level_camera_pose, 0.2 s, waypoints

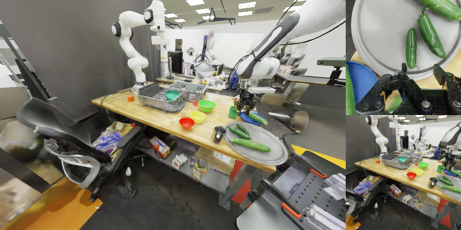R 477 354 571, 3 96 -29, -99 0 -10, 50. Camera 468, 1 54 84, 100 -2 0
R619588393503596471401500490050

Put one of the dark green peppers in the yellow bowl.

R623588392502595469400500494051
